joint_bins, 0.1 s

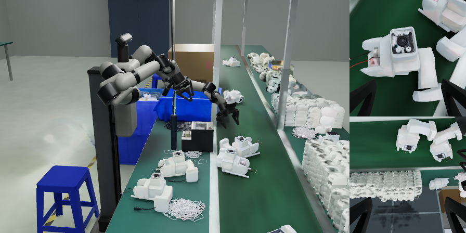R joints 39 102 100 -141 9 -42 -78, 362 -177 399, 58 -1 -81, 4 100 2, 89. L joints -36 29 -37 -91 12 40 -37, 585 50 169, 39 -53 -75, -87 -47 -13, 77. Camera 440 -1755 870, -9 93 -34, 99 10 0

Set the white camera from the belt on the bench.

128 128 128 128 128 128 128 253 129 125 128 132 126 125 129 220
